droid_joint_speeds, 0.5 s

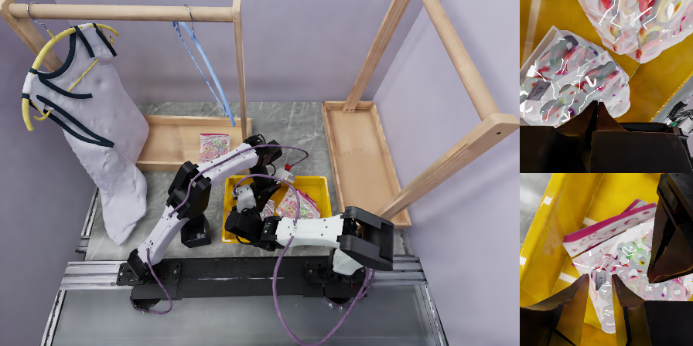R joints 72 89 44 -9 35 38, 175 -4 54, 69 29 -66, 40 -92 1, 25. L joints -49 141 123 -80 34 14, 212 -60 51, -49 -28 -82, -71 -41 57, 2. Camera -123 -39 936, 47 -2 -88, -1 -100 1

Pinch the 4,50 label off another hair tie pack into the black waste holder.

[0.00, -0.01, 0.00, 0.00, 0.01, 0.01, 0.99, 0.00, 0.00, 0.00, 0.00, 0.00, 0.00, 0.99]
